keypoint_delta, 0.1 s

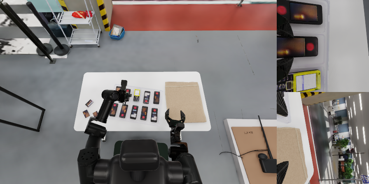R 280 1104 362, 13 12 98, 98 12 -14, 95. L -130 1211 527, 6 90 43, 99 -1 -14, 43. Camera 1243, -1 91 42, 100 2 0

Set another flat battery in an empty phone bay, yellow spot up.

L500506499490502499505501497
